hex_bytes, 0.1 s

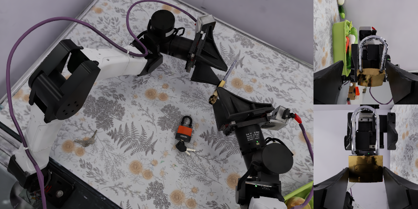R 153 563 228, -21 0 98, 0 100 0, 57. L 160 578 298, 93 0 -36, 1 -100 2, 75. Camera 762, 0 94 34, 100 0 0

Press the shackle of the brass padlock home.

800800800800800800D387F4802836800800800309
